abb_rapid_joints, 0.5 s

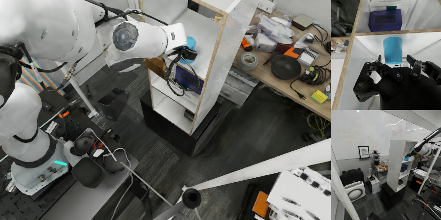R joints 91 -18 -104 -144 16 197 -38, 610 -159 268, 73 -4 -68, 3 100 -2, 88. Camera 131 -477 877, 34 30 -89, 65 -76 0
MoveAbsJ [91.4,-18.1,-104.1,-143.8,16.5,196.5,-38.4], vmax, fine, tool0;
g_MoveTo 88.0;

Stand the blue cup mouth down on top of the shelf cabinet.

MoveAbsJ [98.3,-19.5,-110.2,-141.6,17.2,197.5,-38.4], vmax, fine, tool0;
